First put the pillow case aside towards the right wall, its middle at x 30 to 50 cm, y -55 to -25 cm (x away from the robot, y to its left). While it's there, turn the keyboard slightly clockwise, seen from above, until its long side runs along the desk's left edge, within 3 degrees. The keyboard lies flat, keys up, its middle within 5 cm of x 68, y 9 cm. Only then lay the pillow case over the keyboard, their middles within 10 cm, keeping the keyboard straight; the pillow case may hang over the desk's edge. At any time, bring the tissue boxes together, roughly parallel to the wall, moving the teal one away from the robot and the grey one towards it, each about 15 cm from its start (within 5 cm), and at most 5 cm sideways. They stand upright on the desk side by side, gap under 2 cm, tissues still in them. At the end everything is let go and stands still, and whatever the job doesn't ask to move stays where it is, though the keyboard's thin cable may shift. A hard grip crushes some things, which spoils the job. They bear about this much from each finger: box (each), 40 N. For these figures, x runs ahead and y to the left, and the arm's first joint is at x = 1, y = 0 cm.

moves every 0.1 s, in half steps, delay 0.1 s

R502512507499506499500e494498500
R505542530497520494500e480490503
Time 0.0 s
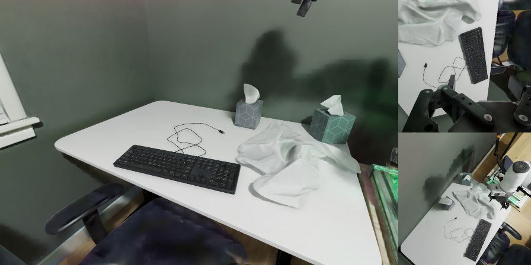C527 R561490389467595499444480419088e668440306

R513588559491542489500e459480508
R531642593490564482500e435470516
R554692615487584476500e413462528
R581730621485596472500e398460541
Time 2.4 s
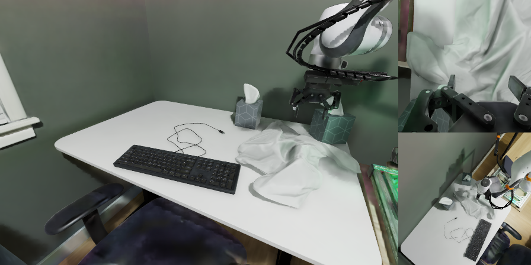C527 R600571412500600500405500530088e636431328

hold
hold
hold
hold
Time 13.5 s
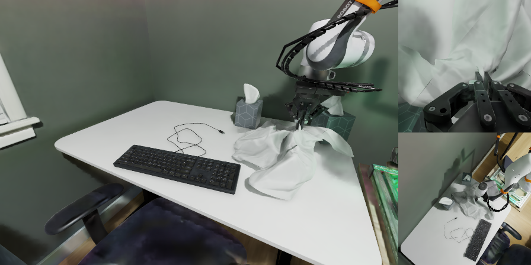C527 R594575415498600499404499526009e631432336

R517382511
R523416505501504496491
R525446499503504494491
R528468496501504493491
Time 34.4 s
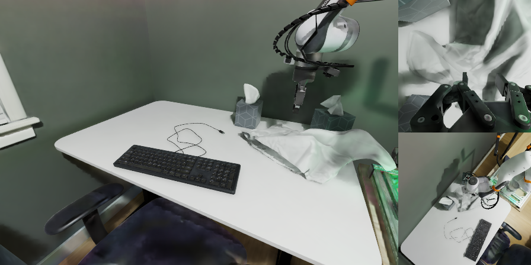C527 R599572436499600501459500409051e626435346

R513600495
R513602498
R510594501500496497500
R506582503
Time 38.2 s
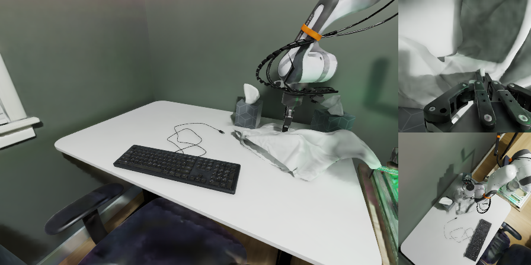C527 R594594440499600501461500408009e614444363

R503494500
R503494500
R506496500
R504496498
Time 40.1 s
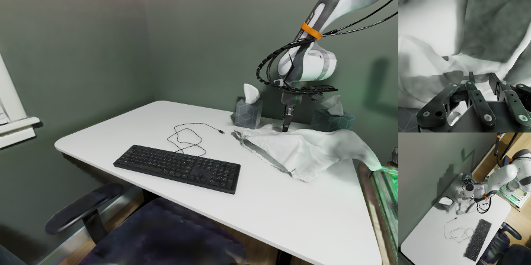C527 R594593440500600500460500408031e614443362

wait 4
R500474500
R500446500
R500402500500500500488
R500366500501500501488
R497362500501500501471
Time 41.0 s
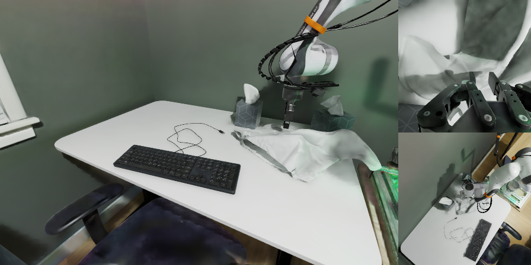C527 R594584440501600499461500408019e618440357

R497370497501502501481
R496416496501502501482
R497456497500502500492
R497488497
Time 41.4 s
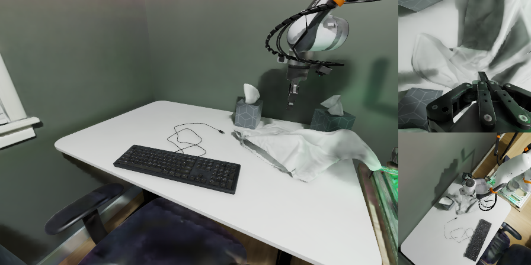C527 R594568440499600500461500408000e624435348

hold
R499506501
R497506503
R499506504
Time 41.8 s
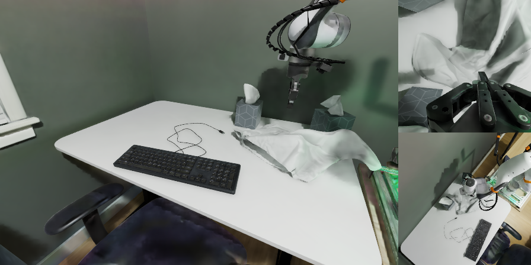C527 R594568440500600499461499408000e625435347

R499504504
R499504504
R500502506
R499500507
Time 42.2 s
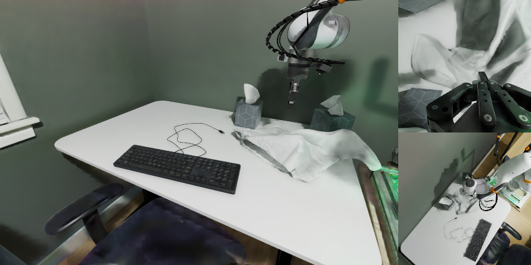C527 R594568439501600499460499408000e625435347

R499498507
R499498507
R497498506
R499500504
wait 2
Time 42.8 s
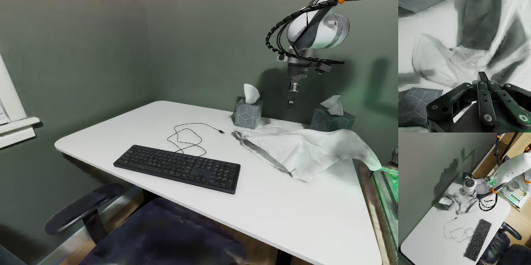C527 R594568440500600499460500408000e624435347

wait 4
R497522494501500501515
R494546492501502501515
R493572485500504500530
R491588478499506501520
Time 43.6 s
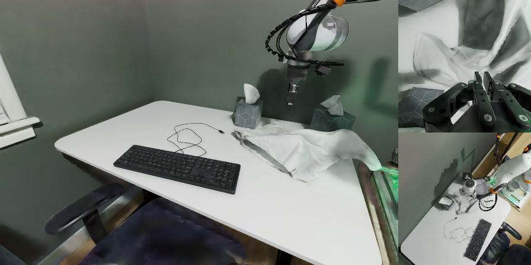C527 R594572440501600501460501408015e623436350

R487594476497506503534
R484594476497506503527
R485580481499506504519
R487566485499504504510
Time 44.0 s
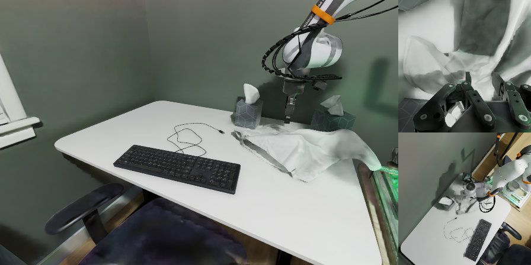C527 R593585438502600500459501409050e617440356

R490554488
R493548490
R494546492
R496546493
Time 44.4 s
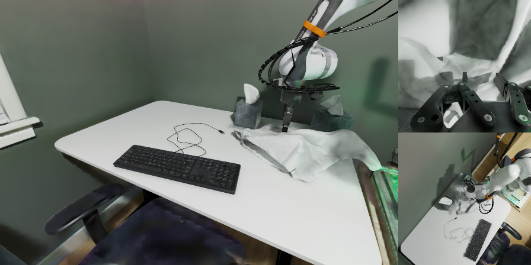C527 R592593437503600501457502410051e614443360

R497534494497500506460
R498524496497500506460
R500516497499500504460
R499512499499500504462
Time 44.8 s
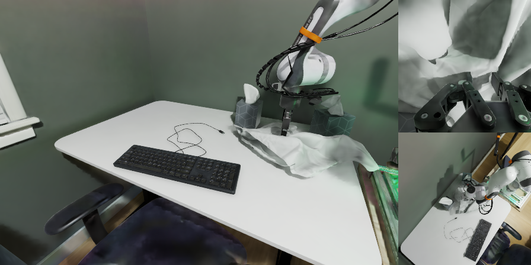C527 R592596437502600501457502410028e612444362

R501512496499500504472
R500514492496498504482
R500512492497500503490
R500510492496500502491
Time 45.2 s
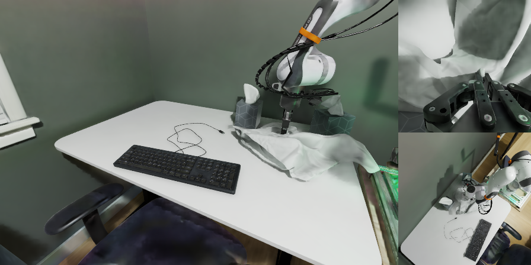C527 R592596438500600501457501410010e612444363

R500508492497500500491
R500508492
R500508492
R500508492
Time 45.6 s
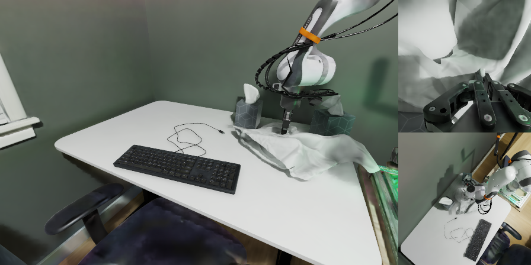C527 R592596438500600501457501410009e613444363

R500508492
R507502501
R516496512
R523492519
R528490523
R528488523
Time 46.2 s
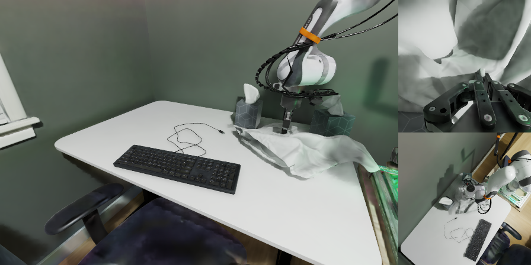C527 R594596439500600501457501410009e613445364

R523488519
R520488516
R519488515
R519488515
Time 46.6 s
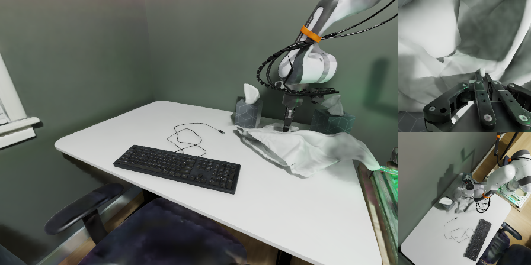C527 R596595441500600501457501410009e614445364

R522488518
R520486516
R517488514
R514488511
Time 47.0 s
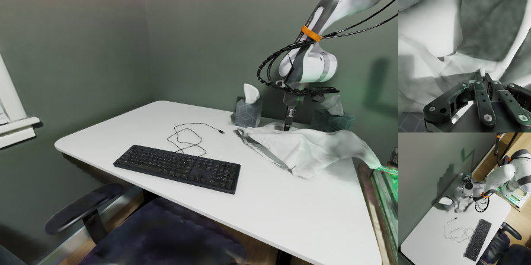C527 R597595443500600501457500410009e615445365

R512490508
R510488507
R509488505
R509488505
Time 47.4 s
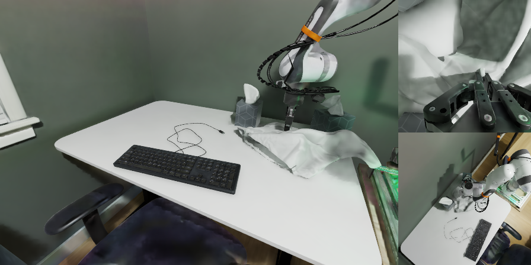C527 R598595443500600500457500410009e615445365

R509490505
R506492503
R501494501
R499494499
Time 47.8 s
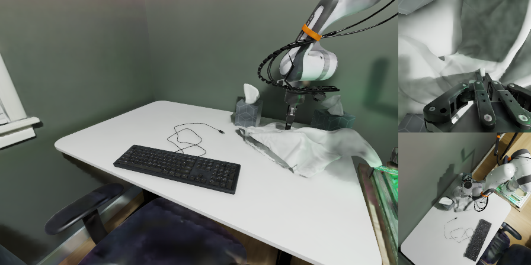C527 R599594444500600499457500410009e615445365

R497496497
R497496497
R497496497
R499496499
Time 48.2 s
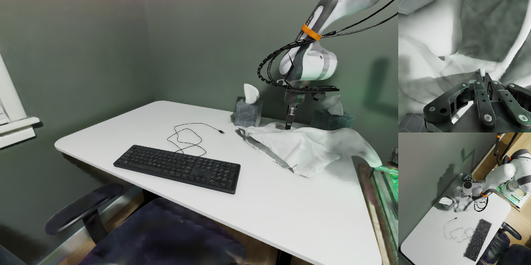C527 R599594444500600499457500410009e615445365

R499496499
R501496499
R501496499
R501496499
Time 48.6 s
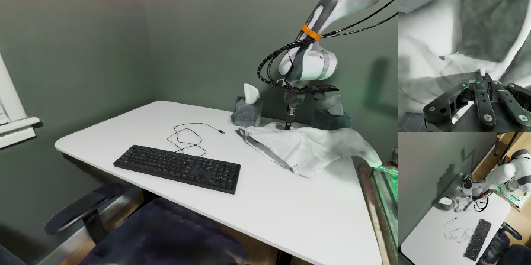C527 R599594444500600500458500409009e615445365

hold
hold
hold
hold
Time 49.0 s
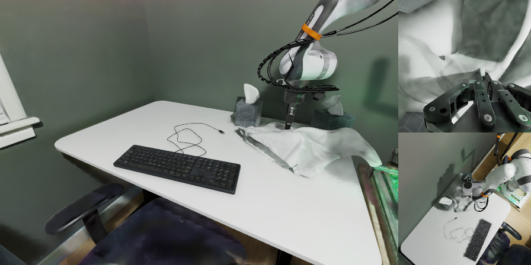C527 R599593444500600500458500409009e615445365

hold
R500500497500502500522
R500500497500500500522
R500500497500500500522
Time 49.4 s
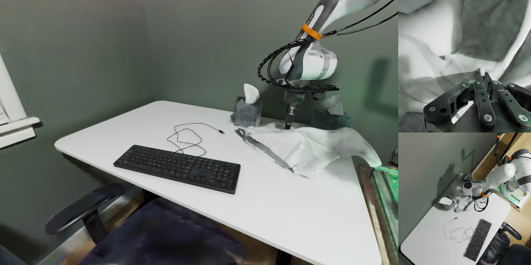C527 R599593444500600500457500410018e615445364

R500500497500500500513
hold
hold
hold
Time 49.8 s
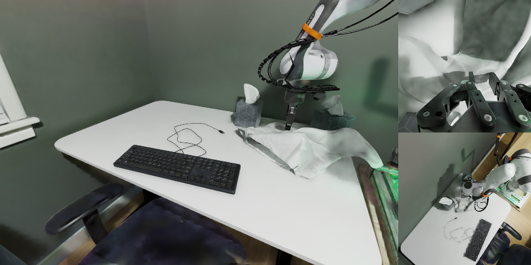C527 R599593444500600500457500410031e615444364

hold
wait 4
R499474501
R499446501
R500404500500500500488
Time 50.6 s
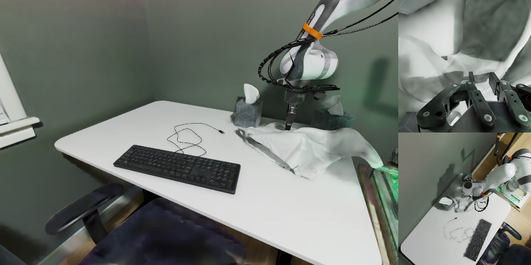C527 R599592444501600500458500409031e616443362

R501368499500500500488
R500364497500500503471
R498374496500502503481
R500418494499502501482
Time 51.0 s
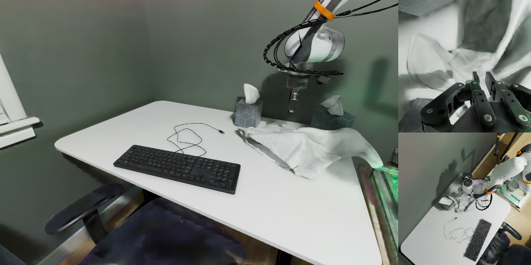C527 R599573445500600500458500409008e622438354

R500458494500500500492
R500490497
R499506499
R499508499
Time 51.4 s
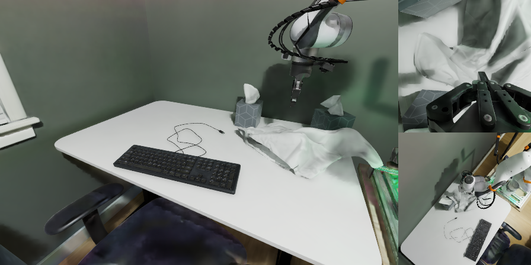C527 R599568444500600501458500409000e625435348

R499506501
R499504504
R500504506
R500504506
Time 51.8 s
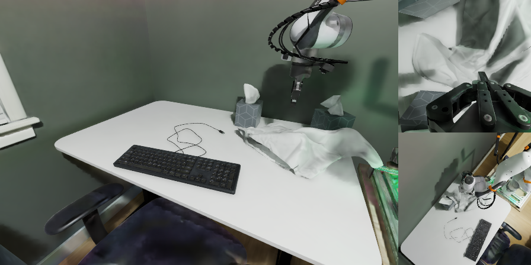C527 R599568443500600500458500409000e625435348

R500504506
R499502507
R499500507
R499498507
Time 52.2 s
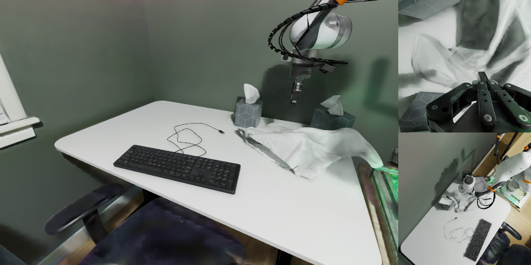C527 R599569443500600500458500409000e625436349

R497498506
R499500504
hold
hold
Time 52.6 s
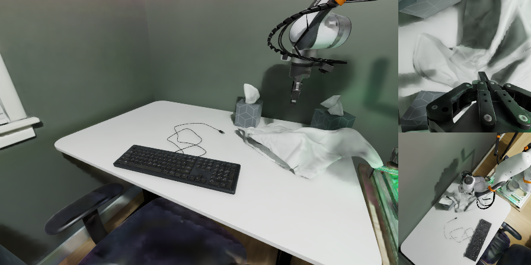C527 R599568444500600500458500409000e624436349

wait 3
R482500496e496500502
R436502486e484502502
R369506467e468506502
R300512438499500499500e451510503
R248518405499498499500e435514502
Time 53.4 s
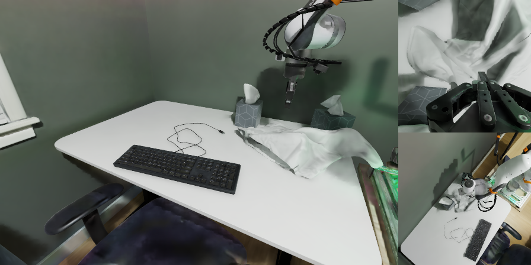C527 R585568440500600500458500409000e621436349

R311516423e449512501
R311518403e446512499
R316518386e448512494
R308516362500500500500e447514489
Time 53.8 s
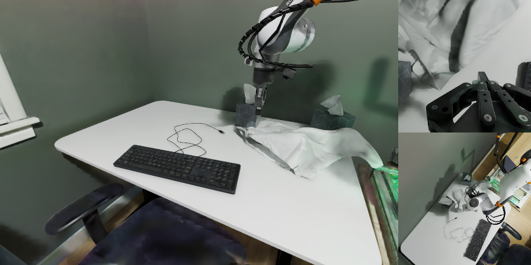C527 R552571425501600500459500409000e613438348

R321514358e450512486
R373512390e463510490
R435508444e479506496
R478504488
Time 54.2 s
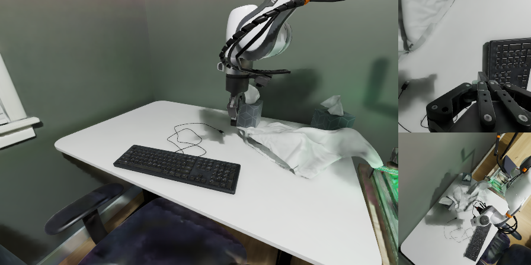C527 R528573404501600499461499408000e607439346

R502502510
R505502513
R503502508
R502502507
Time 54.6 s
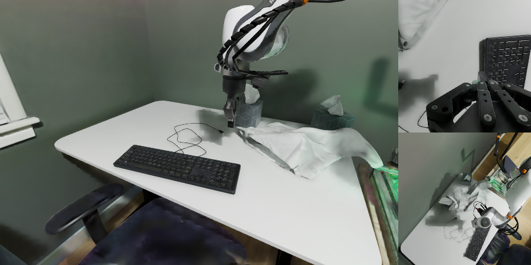C527 R528573405501600499460500408000e606439346

R502502504
hold
hold
R497500497
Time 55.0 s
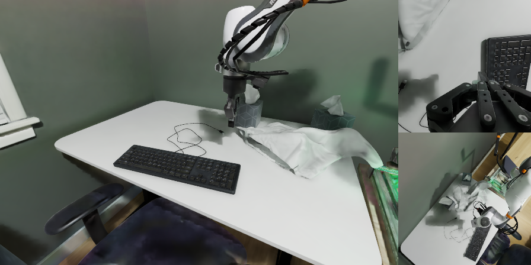C527 R529573406501600500459500409000e606439346

R498500496
hold
hold
hold
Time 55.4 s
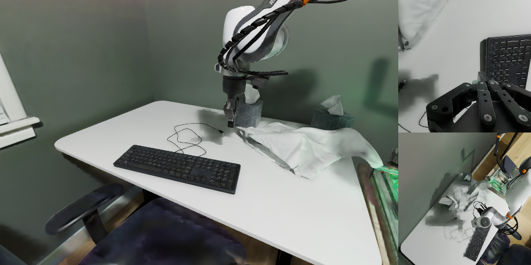C527 R528573405500600500459500409000e605440347

hold
R503526497494500503500
R506554494490500507500
R510582490485500510500
R511600486481500512500
R511606486478498512500
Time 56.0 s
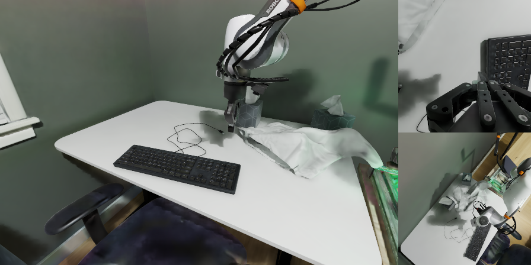C527 R529582405498600495458495409000e603442350

R505578489482498510500
R503574489483498512500
R498574487482498513500
R494564489483498512500
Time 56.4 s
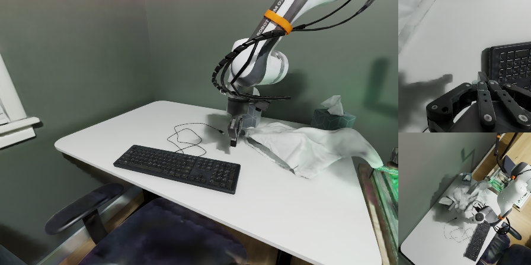C527 R532594403494599487459486410000e599447357

R496562493489498509500
R493558496493498507500
R487554493494498506500
R487552490497498506500
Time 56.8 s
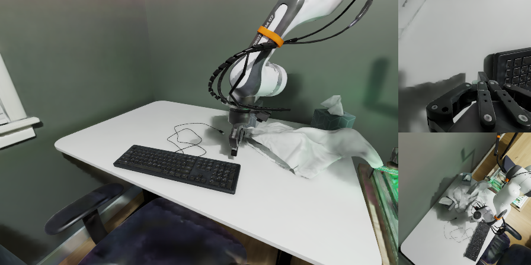C527 R532603402492598483459481411000e596452362

R484542485497498506500
R484530482
R484516479
R485506481
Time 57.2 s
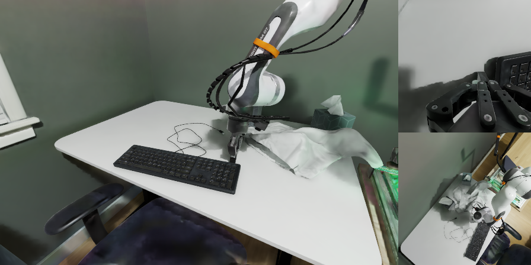C527 R531609399492598483460481411000e594455364

R488498481
R490496479
R491496478
R492496476
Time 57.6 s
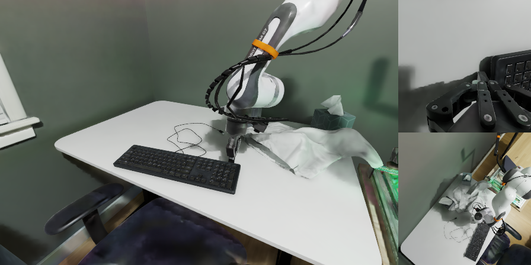C527 R529609398491598482461480410000e593455364

R495494470
R493492461
R492492451
R491490442
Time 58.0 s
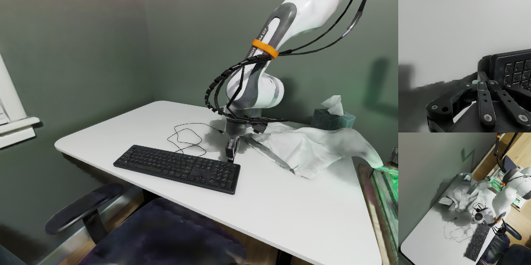C527 R528609397490598483461480410000e593455364

R493488438
R496484441
R497484442
R498484443
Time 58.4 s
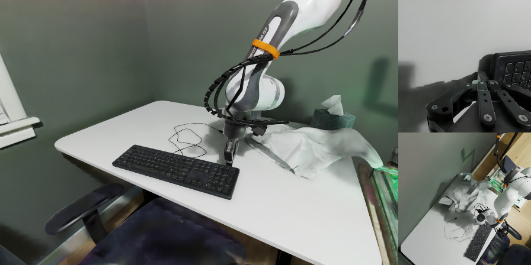C527 R526609391490598482462480410000e592454362

R501484446
R501484449
R503486453
R503486456
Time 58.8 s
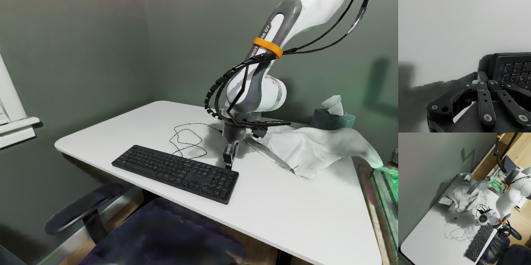C527 R525608386490598482462480410000e592453360

R503486459
R503486459
R503488459
R503488465
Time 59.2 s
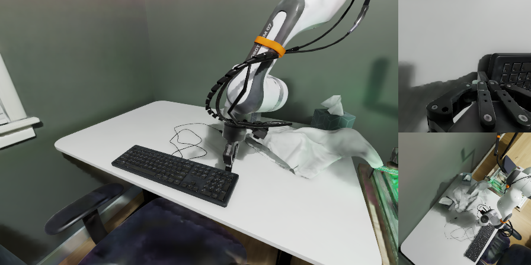C527 R525607384490598482461480410000e592452359

R505490469
R506492473
R506492476
R506492476
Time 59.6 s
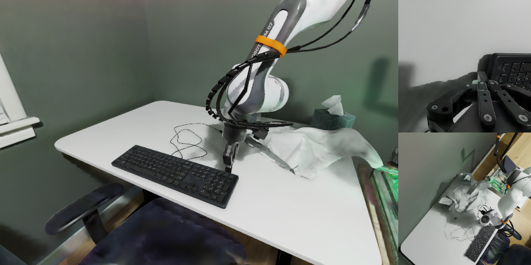C527 R524607383490598483461480410000e592452358

R506492476
R506492479
R505494486
R507496496
